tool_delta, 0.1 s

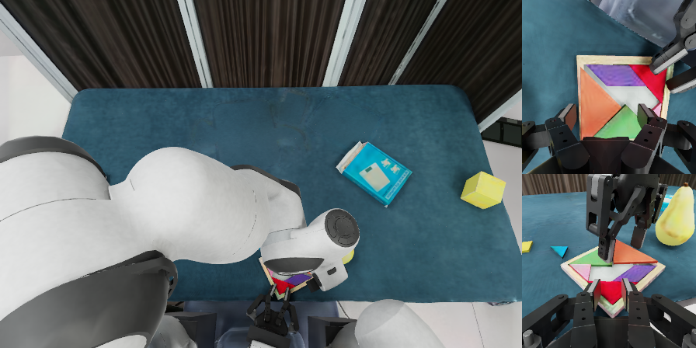R 39 840 30, 28 42 86, 95 -1 -30, 27. L 87 837 108, -15 99 -5, -88 -16 -45, 70. Camera 866, -1 91 40, 100 1 0

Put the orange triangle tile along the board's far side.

R470503502499490500499 L502496497498502501501
